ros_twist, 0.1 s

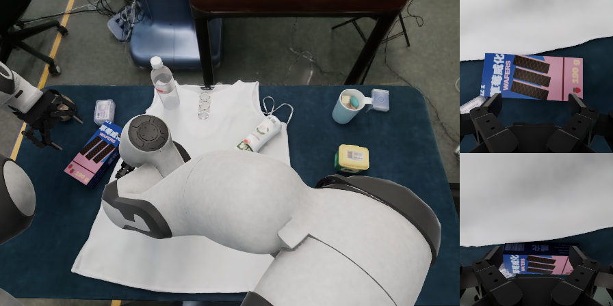R 460 254 135, 20 40 -90, -89 45 0, 85. L 533 452 136, -17 -34 -93, -90 44 0, 85. Camera 173 -27 878, 38 2 -92, 1 -100 -1

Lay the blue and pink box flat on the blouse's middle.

right_twist: {linear: {x: 0.014, y: 0.128, z: -0.076}, angular: {x: 0.12, y: 0.03, z: -0.07}}
right_gripper: {position: 0.085}
left_twist: {linear: {x: 0.037, y: 0.044, z: -0.063}, angular: {x: -0.09, y: 0.03, z: -0.06}}
left_gripper: {position: 0.085}
